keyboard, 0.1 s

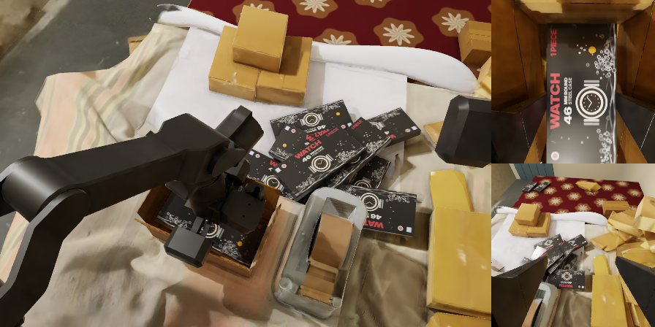R 289 324 226, 11 65 75, 99 1 -16, 86. L -54 591 209, 2 100 -2, -40 -2 -92, 77. Camera 642, 0 88 48, 100 0 0

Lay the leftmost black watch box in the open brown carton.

L> f1 x5
